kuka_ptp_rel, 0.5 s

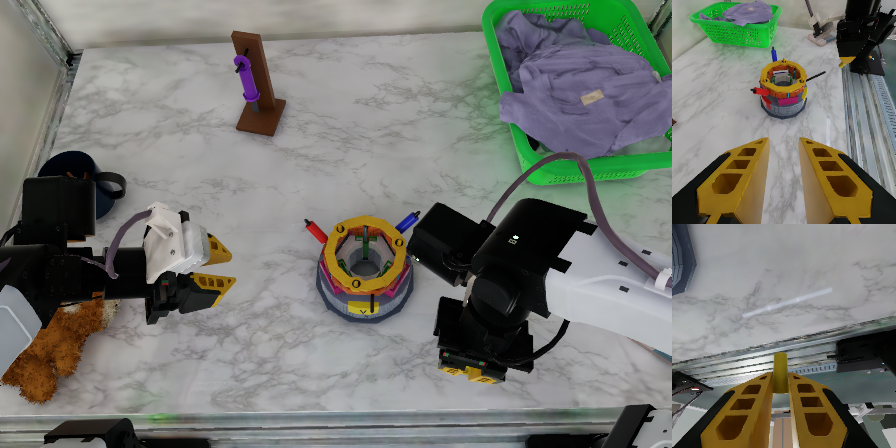R joints 50 83 58 -72 -15 62, 102 -118 93, -27 9 -96, -26 -96 -2, 13. L joints 2 63 40 -45 57 64, 213 164 154, 21 -84 -50, -97 -25 1, 26. Camera -4 8 696, 45 4 -89, -1 -100 -5

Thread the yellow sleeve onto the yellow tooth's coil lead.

R: PTP_REL {A1 16.33, A2 5.23, A3 15.98, A4 4.16, A5 14.93, A6 14.47}
R: GRIP(0.0)
L: GRIP(27.1)
